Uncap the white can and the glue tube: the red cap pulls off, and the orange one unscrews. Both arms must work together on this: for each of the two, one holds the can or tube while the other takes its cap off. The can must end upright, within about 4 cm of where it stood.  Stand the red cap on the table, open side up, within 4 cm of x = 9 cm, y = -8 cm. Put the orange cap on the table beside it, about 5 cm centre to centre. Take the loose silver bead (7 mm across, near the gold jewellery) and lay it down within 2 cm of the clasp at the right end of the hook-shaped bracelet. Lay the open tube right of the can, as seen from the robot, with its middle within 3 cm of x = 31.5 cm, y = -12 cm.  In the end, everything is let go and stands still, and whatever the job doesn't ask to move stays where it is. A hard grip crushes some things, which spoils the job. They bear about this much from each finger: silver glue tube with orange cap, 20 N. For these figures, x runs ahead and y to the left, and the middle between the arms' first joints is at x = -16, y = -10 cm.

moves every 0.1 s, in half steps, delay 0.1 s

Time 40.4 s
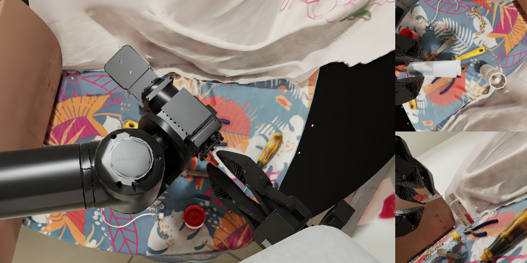C575 R503743304429501571459581459031e602709198 L497743310505599513570487570024e419665267

R495498503502500500494
R500500502502500498489
R500498502502500500489
R500498502500500500489
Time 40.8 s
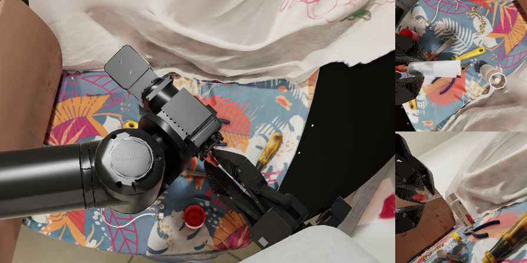C575 R503742304430500571459582459020e602709199 L497743310505599513570487570024e419665267

R500500500500500500490
R500498500500500500492
R500500500500500500495
hold
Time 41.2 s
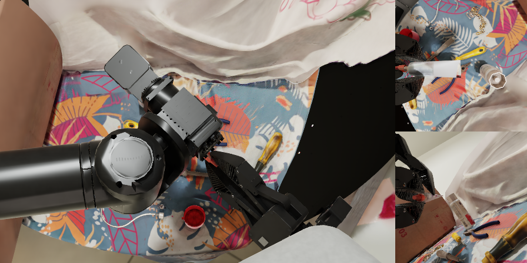C575 R502742304429500571459582459013e602709199 L497743310505599513570487570024e419665267

hold
R500500500534500467505
R500500500568500432500
R500498498575500423500
R501500496575500423500
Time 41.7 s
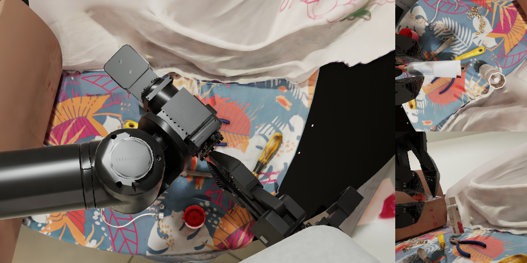C575 R502742305430500571496600496013e602709199 L497743310504599514570487570024e419665267

R501502496577500423500
R501502496577500423500
R500504498576500421500
R500504500576500421500
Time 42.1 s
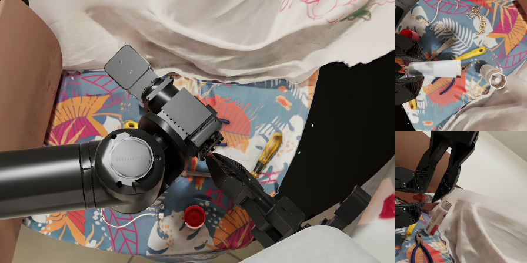C575 R502742304430500571550571549013e602709200 L497743310505599513570487570024e419665267

R502506500575500423500
R502506500575500423500
R507506497542500454500
R511506494510500487500
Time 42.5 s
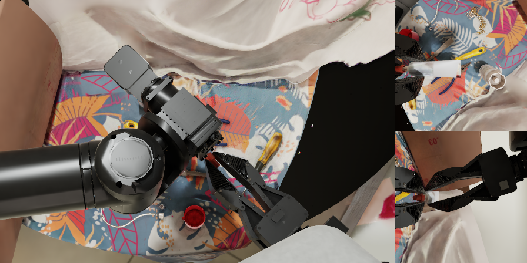C575 R502742303429499571570512570013e604709202 L497743310504599513570487570024e419665267

R516506488
R518506487
R518506489
R514502490
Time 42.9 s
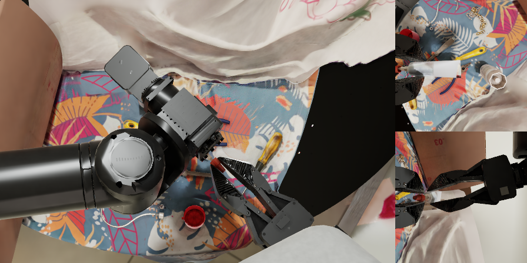C575 R505742301430500571571511570013e606708201 L497743310505599513570487570024e419665267

R511502492
R511502492
R512502490
R509502493
